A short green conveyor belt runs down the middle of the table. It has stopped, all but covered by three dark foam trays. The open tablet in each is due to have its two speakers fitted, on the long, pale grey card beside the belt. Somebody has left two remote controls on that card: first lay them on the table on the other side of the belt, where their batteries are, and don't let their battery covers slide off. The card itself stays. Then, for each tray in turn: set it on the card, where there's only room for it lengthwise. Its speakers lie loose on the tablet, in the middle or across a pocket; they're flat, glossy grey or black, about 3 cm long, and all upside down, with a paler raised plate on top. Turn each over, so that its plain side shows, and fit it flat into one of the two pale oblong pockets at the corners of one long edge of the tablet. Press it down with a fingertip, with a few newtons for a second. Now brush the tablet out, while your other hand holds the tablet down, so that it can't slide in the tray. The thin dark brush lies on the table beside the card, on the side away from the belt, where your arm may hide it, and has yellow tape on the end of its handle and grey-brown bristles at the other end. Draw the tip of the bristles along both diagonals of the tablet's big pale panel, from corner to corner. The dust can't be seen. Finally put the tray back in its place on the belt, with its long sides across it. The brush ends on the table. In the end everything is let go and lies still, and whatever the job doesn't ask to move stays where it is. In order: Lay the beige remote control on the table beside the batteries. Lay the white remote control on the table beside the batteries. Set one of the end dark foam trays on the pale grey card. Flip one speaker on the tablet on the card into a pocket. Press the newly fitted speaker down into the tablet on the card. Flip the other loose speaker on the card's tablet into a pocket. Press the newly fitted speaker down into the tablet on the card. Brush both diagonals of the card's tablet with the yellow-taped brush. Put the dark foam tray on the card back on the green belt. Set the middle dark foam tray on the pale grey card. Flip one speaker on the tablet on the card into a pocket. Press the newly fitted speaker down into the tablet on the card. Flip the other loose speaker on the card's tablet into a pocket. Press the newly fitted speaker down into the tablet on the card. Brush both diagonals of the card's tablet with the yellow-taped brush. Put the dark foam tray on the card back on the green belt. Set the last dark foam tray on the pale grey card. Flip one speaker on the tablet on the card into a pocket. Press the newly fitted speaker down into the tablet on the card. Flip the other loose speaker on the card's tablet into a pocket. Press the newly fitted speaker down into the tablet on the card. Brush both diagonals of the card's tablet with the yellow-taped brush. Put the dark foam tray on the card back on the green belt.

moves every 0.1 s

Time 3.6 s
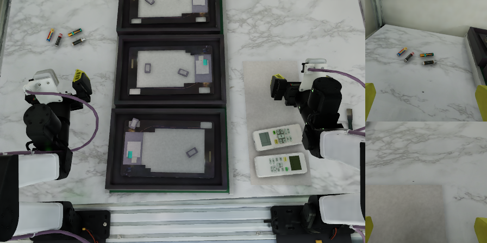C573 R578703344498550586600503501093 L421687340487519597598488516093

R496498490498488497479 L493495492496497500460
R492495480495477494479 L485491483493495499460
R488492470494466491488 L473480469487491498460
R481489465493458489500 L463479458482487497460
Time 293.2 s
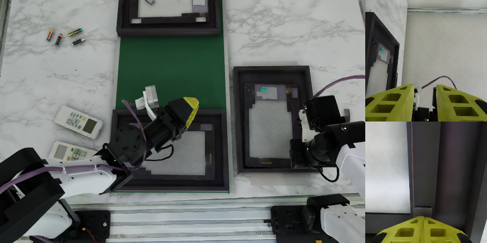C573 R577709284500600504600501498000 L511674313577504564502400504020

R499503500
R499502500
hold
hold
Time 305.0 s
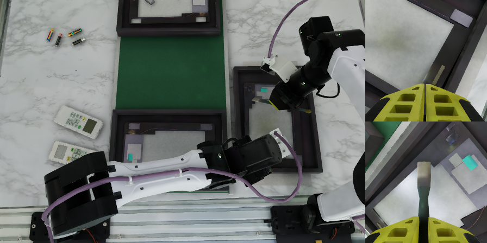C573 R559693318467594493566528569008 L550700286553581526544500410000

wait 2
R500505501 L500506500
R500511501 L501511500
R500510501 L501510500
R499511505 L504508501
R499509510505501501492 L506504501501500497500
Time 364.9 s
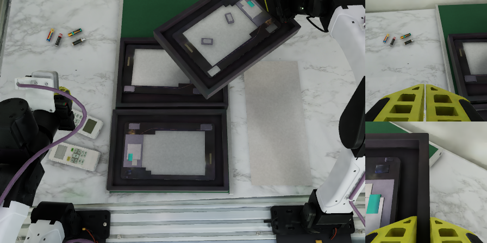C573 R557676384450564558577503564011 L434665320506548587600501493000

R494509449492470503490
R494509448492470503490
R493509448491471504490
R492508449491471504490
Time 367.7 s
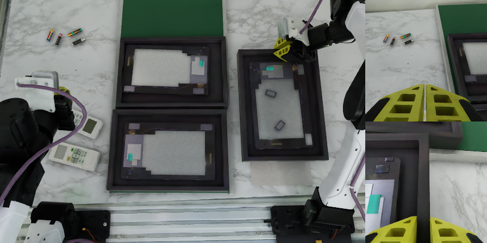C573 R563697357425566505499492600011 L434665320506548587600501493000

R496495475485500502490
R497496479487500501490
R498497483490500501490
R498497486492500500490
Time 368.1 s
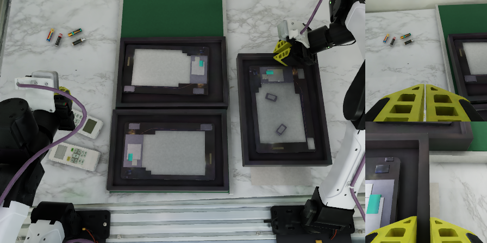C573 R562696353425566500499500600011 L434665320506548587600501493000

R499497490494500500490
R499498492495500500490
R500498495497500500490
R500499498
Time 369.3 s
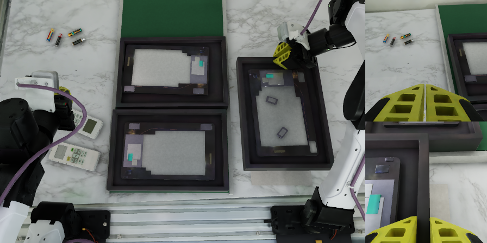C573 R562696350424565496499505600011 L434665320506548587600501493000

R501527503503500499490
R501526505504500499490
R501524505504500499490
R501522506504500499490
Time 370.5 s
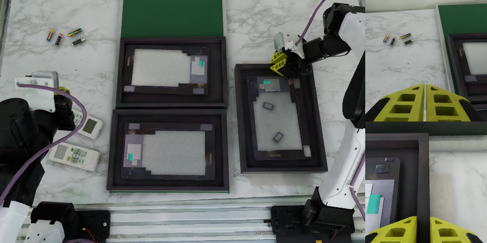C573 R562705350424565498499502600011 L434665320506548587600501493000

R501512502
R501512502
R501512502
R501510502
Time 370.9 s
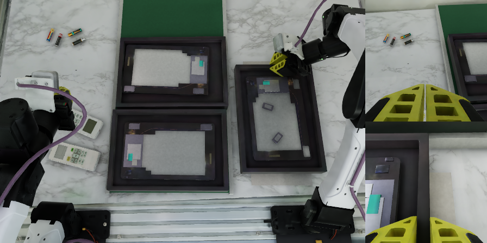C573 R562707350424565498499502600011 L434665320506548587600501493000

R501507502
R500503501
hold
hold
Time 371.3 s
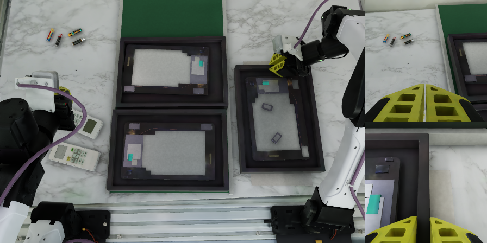C573 R562709351425566499499501600011 L434665320506548587600501493000

hold
hold
R500503499 L514499497498502491520
R500506500 L528499493496503482520
R500505500501500500514 L545498490493505470515
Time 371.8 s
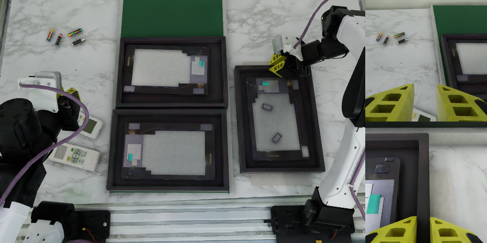C573 R562709351425566499500501600011 L439665319512549586599493491020

R500505500501500500512 L555498487490505462500
R500505500501500500510 L559496485488505457500
R501504502 L560494485487505455500
R501496502503499499500 L560493486487504454500
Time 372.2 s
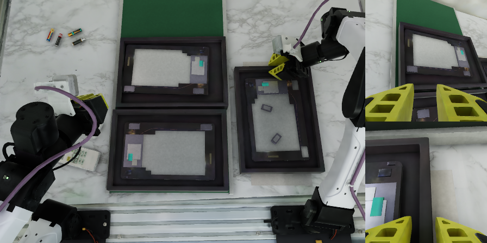C573 R561709350424565499501504600022 L457665314537548580588455486020

R502487503504498499500 L560493487487504453500
R501478502504498499500 L561496487487504453500
R502470503504498499500 L560496488486504453500
R501458499504500493514 L561492490487504452500
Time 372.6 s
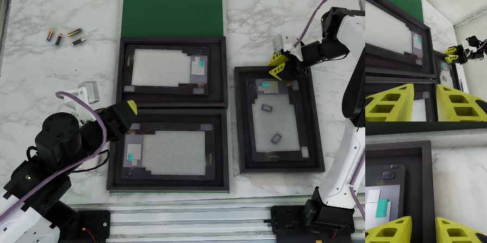C573 R561707349423564497502507600025 L476666309560537571561422489020

R499448494504502488514 L560487491488503451500
R497455481503506476508 L562487496489503451500
R494468469501509467500 L564487501491502451500
R492486462498512460500 L556494513495499459500
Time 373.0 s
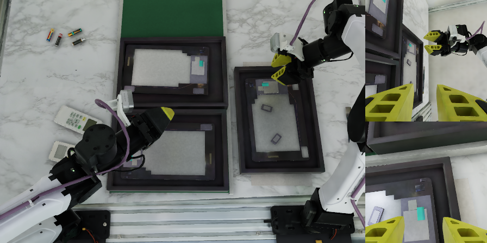C573 R558695338436577497509512599035 L499673306576524560528404503020

R496497471500514456500 L548496521499497466500
R503500477501516453500 L530487523504495473500
R507499480503518452500 L520477520507495478500
R509505485505517457500 L511465515509496482500
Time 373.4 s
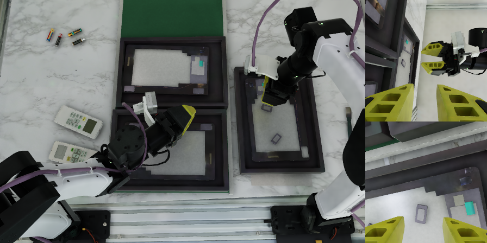C573 R553696324472596492523515596035 L509681311578515561512401508020

R511511486505516461500 L506466510508497486500
R515516497507512472500 L502477505505498491500
R515516507509508481500 L501486504503498495500
R512508516511504489500 L501491504502498496500
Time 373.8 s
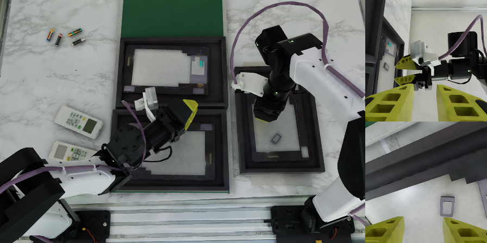C573 R555702316495599488537513592035 L510676312578506563505400504020

R507502522513501493500 L501492503502499497500
R504498524513499496500 L502494503
R503497522512498496500 L502497502
R502497521511498497500
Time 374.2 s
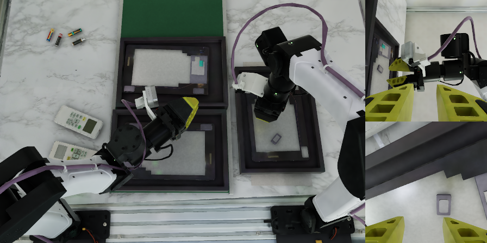C573 R556703317497599490539510591035 L511674313577503563502400502020

R503497520511497497500
R502496518510497497500
R500496514508498498500
R499496509505498499500
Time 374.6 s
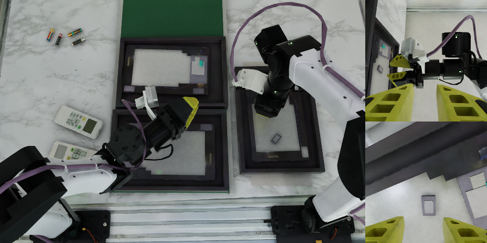C573 R557703320501600496539503592035 L511674313577503563502400502020

R499496505503498500500
R499496503
R499496501
R499496501
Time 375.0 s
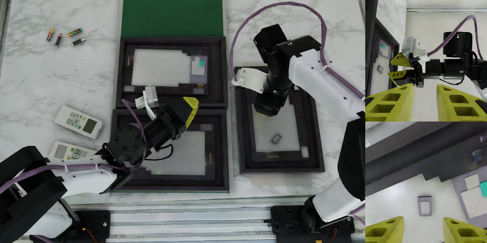C573 R557703321501600498538501592035 L511674313577503563502400502020

R499497500
hold
hold
hold
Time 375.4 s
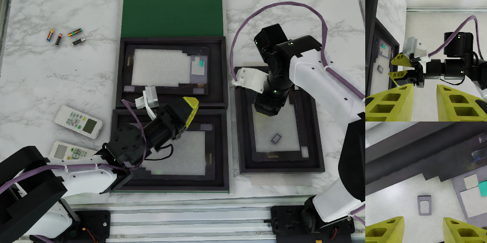C573 R557702321501600499537501593035 L511674313577503563502400502020

R499505501500498501500
R499510502500497501500
R500514502500496501500
R500514501500497500500
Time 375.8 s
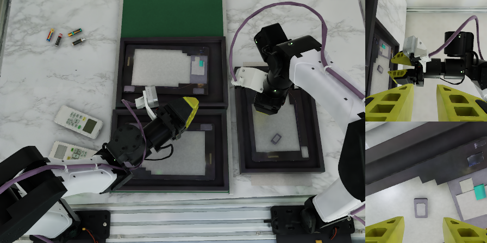C573 R557703323500600501535499594035 L511674313577503563502400502020

R502517498
R502518497
R502519496
R502517496
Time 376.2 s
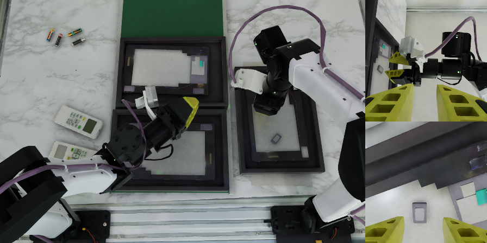C573 R557704323500600502533498594035 L511674313577503563502400502020

R502518495497499500500
R502519494497500500500
R502518494496500499500
R503516495497500499500
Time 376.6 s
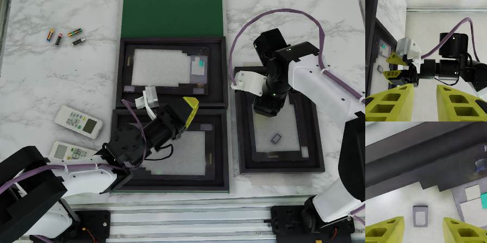C573 R557706322500600502533498595035 L511674313577503563502400502020

R502514496497500499500
R502514495496501499500
R502513495496501499500
R503513495496501499500
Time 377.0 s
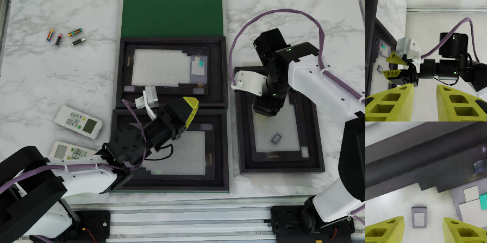C573 R557706323500600503532498595035 L511674313577503563502400502020

R503513495496501499500
R502511495497501499500
R502506498
R501502500
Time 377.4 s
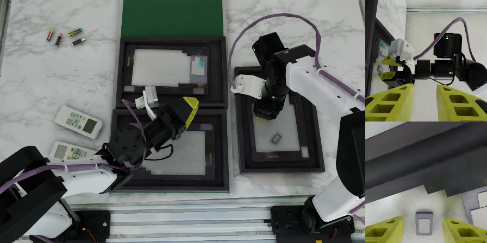C573 R557709321501600499532500595035 L511674313577503563502400502020

hold
hold
hold
hold
R500500500499500500474
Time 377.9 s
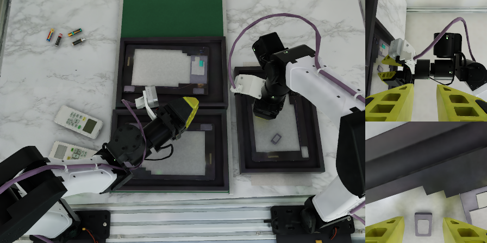C573 R557710321501600500532500595030 L511674313577503563502400502020

R500500500499500500474
R500499500500500500486
R500499500500500500495
R500499500500500500495
R500499500500500500495
R500499500500500500504
hold
R500488500 L506502505
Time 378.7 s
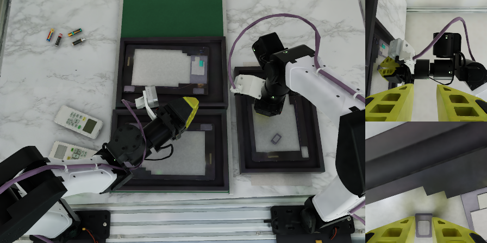C573 R557710321501600499532500595015 L511674313577503563502400502020

R500477500 L512503510
R499459500500501500500 L518504515
R499445500500503500500 L520504516
R496446498500516500500 L520503516
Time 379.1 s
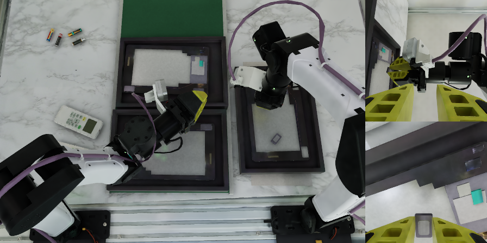C573 R556703324500600500533500595015 L516676318577504563503400503020

R494451496499528500500 L520503516
R491463494498538500500 L518502513
R488471494498543500500 L515501511
R487479495498546500500 L509501506
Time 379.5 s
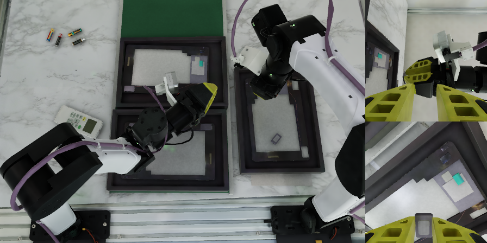C573 R553690326499600502563499578015 L522677324577504564503400503020

R487484497497548500500 L504500502
R486488499497549500500
R485489501497549500500
R485489500497549500500
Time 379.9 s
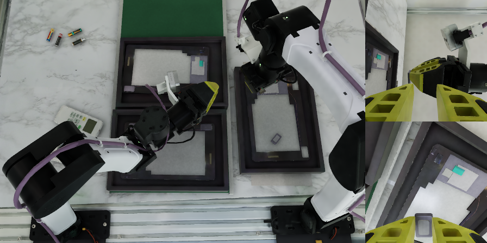C573 R548687328499600501591500543015 L523677324577504564503400502020

R485487501497549500500
R485487501497549500500
R485488501497549500500
R485489500497549500500
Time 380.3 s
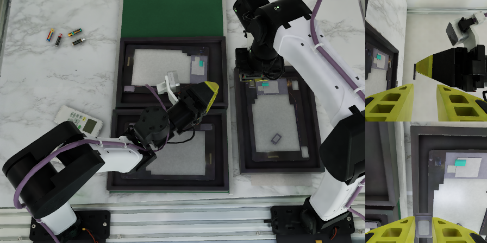C573 R543683331499600502600501498015 L523677324577504564503400502020

R485489499497549500500
R484488499497549500500
R484488499497550500500
R481489496497549500500
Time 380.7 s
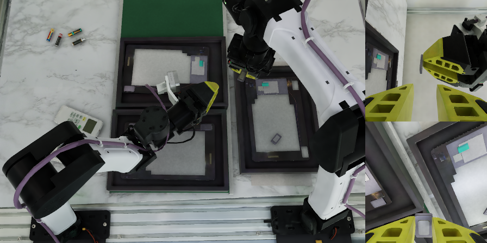C573 R538680333498600502589503454015 L523677324577504564503400502020

R479489492496549500500
R479492486496537499500
R480495482496526499500
R488498483496516499500
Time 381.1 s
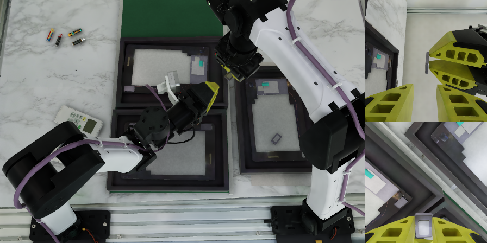C573 R531678332498600502569502427015 L523677324577504563503400502020

R495498488497510499500
R500498492498506499500
R501498493498503499500
R501498493498502499500
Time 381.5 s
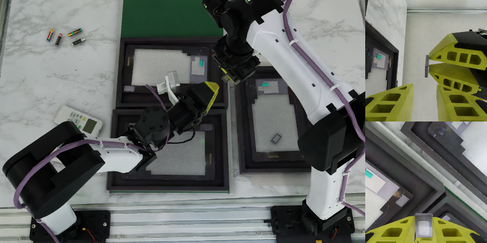C573 R530678331498600501564502424015 L523677324577504563503400502020

R501498493
R501499494
R500498495
R500498497
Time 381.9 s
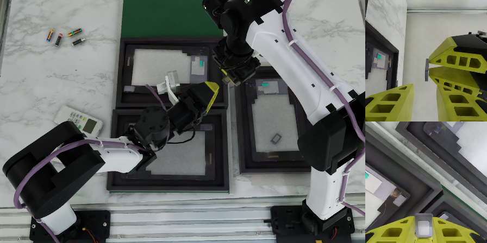C573 R530678329499600499563500423015 L523677324577504563503400502020

R500499498
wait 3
R495499498
R492499496
R490499495
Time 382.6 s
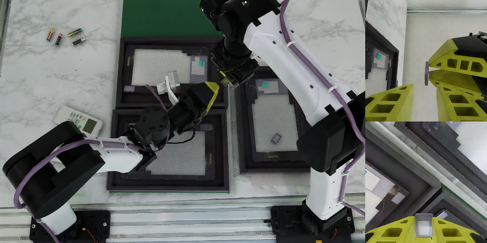C573 R529678329500600499564500423015 L523677324577504563503400502020

R492500496
R494500497
R494500498
R493500497
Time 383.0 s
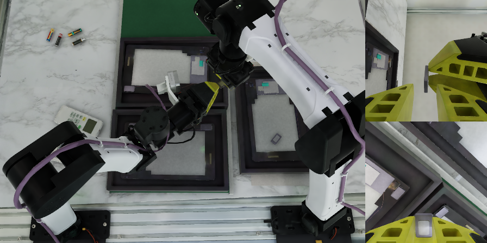C573 R527678327500600499564500423015 L523677324577504563503400502020

R492500497
R495500499
R497500501
R499500502
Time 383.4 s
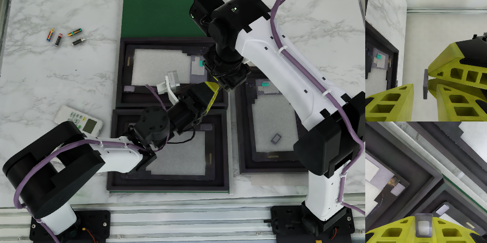C573 R525678326500600499564500423015 L523677324577503563503400502020

R499500502
R499500502
R499500502
R499500502
hold
hold
R499500502
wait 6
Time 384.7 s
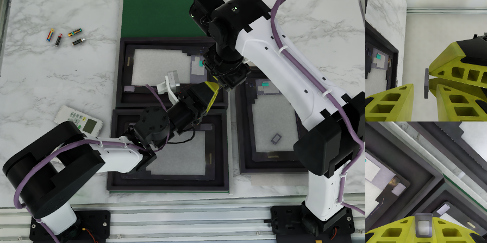C573 R525677326499600499564500423015 L523677324577503563502400502020

L500501500500499500480
L500501500500499500480
L500501500500500500494
hold
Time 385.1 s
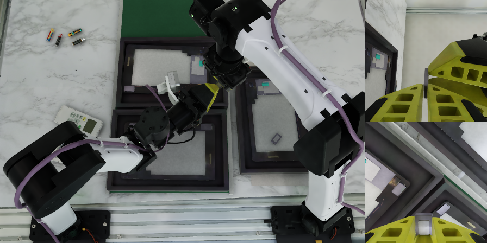C573 R525677326499600499564500423015 L523677324577503564502400502003

hold
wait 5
R500501501500500500521
R500501501500500500521
R500500501500500500514
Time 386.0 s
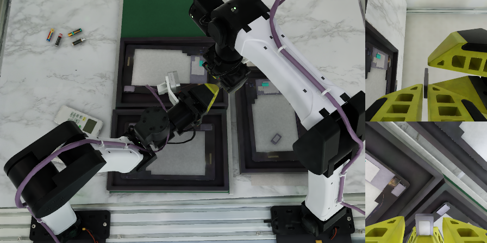C573 R525678326500600499564499423035 L523677324577503563502400503003

hold
hold
hold
L500500500511500510498
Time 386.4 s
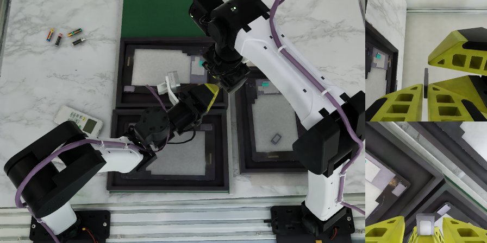C573 R525678326499600499564500423035 L523677324577503563503400501003

L500500500523500519498
L500500500534499528498
L500500500540499534498
R500500501 L500500500547500539498
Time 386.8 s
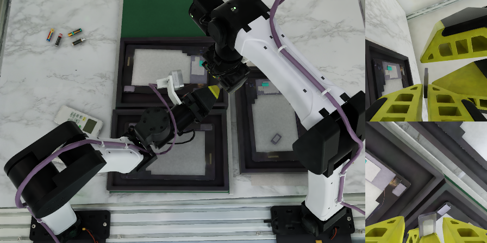C573 R525678326499600499564500423035 L523678324577503564527408472003

L499499501552499543498
L499499501558499548498
L499499501562499551498
L499499501566499554498
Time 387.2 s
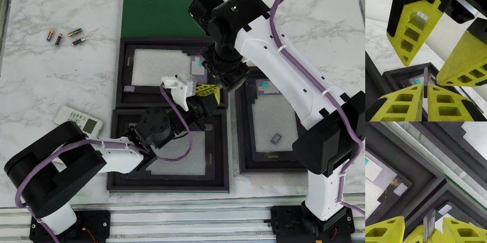C573 R524678327499600500564500423035 L523677324577503564559456432003

L499499501568499556498
L499499501569499557498
L499499501569499556498
L499499501566499554498
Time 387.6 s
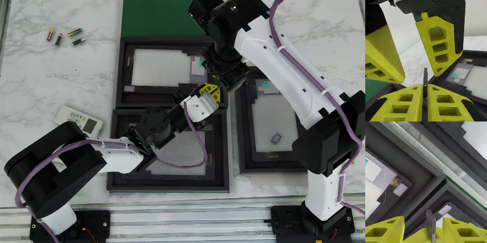C573 R524678327499600500564500423035 L523677324577502564559539429003

L499499501563499552498
L499499501558499547498
L499499501553499544498
L499499501548499540498
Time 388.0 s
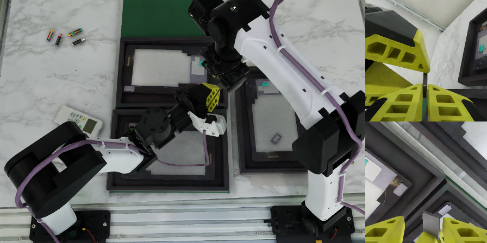C573 R524678327499600500564500423035 L523676324577501564526591467003

L499499501545499537498
L499499501531499526498
L499500501519499516498
L499499501509499508498
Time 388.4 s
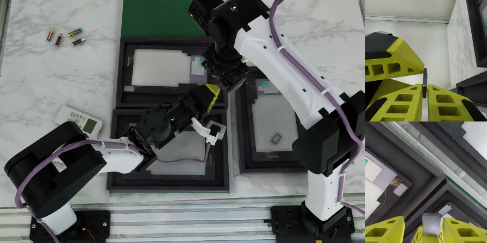C573 R524678327499600500564500423035 L523676324577501564501600497003

L499500501504499504498
hold
hold
hold
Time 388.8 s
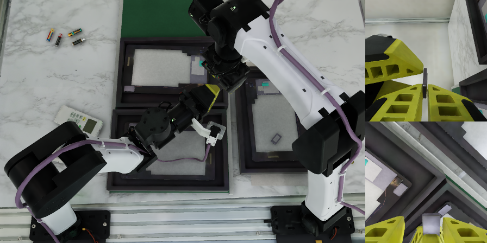C573 R524678327499600500564500423035 L523676324577501564498600500003

hold
hold
hold
L499498500
